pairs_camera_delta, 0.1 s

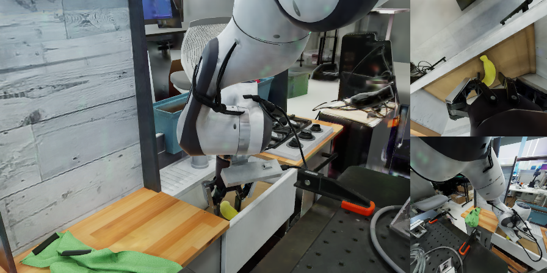R 56 186 885, -4 89 46, -92 14 -36, 52. Camera 434, 0 -93 -38

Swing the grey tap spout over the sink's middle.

position x=+1 y=-1 z=-1 rotation rx=+0.0 ry=+0.2 rz=+0.1 grip=-1
